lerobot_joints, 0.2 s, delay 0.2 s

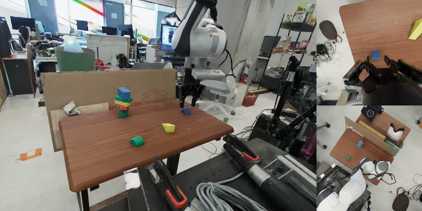R joints -9 43 -6 -104 7 147 -14, 619 -166 39, 0 0 -100, 9 100 0, 60. Camera 114 315 319, 77 -50 -40, -50 -86 9
{"j1.pos": -9.2, "j2.pos": 42.9, "j3.pos": -6.2, "j4.pos": -104.1, "j5.pos": 7.0, "j6.pos": 147.2, "j7.pos": -14.1, "grip.pos": 68}

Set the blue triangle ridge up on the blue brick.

{"j1.pos": -9.3, "j2.pos": 45.1, "j3.pos": -5.9, "j4.pos": -103.3, "j5.pos": 7.3, "j6.pos": 148.9, "j7.pos": -14.3, "grip.pos": 68}
